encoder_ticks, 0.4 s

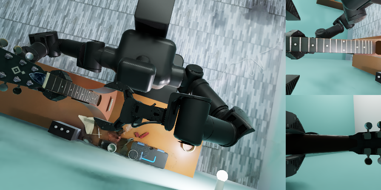R joints 20 -57 -73 -134 -134 35 38, 213 -213 824, 8 88 47, 100 -5 -6, 47. L joints 44 148 116 -92 -38 -66 1, 226 -103 791, -7 -92 -40, 100 -4 -8, 108. Camera 283 76 1494, -17 -4 -99, -25 97 0
2270,1395,1216,522,521,2450,2485,47,2553,3728,3370,1006,1620,1298,2059,108

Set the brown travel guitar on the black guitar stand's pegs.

2269,1383,1236,507,520,2418,2477,32,2545,3741,3353,994,1627,1323,2049,108
